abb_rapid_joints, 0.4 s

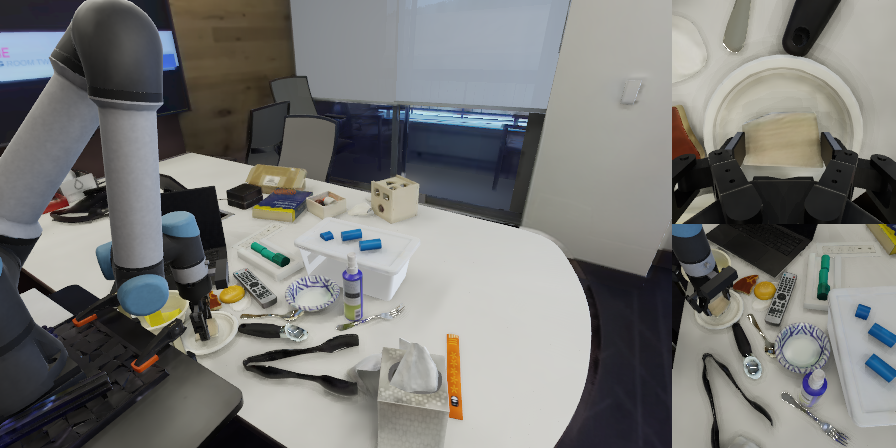R joints -204 -47 148 -192 -90 20, 339 -5 33, 0 -1 -100, -69 -72 1, 65. Camera -47 -660 653, 74 49 -46, 53 -85 -4
MoveAbsJ [-203.8,-46.6,148.3,-191.7,-90.3,19.9], vmax, fine, tool0;
g_MoveTo 64.8;

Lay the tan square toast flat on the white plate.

MoveAbsJ [-203.8,-45.4,148.0,-192.7,-90.3,19.9], vmax, fine, tool0;
g_MoveTo 24.8;
